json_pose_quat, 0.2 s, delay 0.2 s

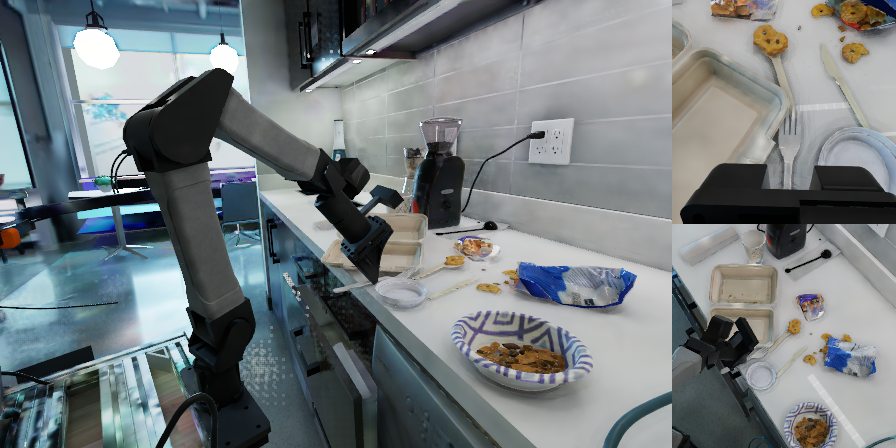R 328 29 13, 59 -23 -78, -38 -93 -1, 7. Camera -103 -444 283, 58 78 -23, 80 -60 -4
{"arm": {"position": [0.328, 0.029, 0.013], "rotation": [0.059, 0.925, -0.182, 0.329], "gripper": 0.007}}

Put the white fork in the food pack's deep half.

{"arm": {"position": [0.312, 0.028, 0.017], "rotation": [0.061, 0.930, -0.176, 0.317], "gripper": 0.000}}
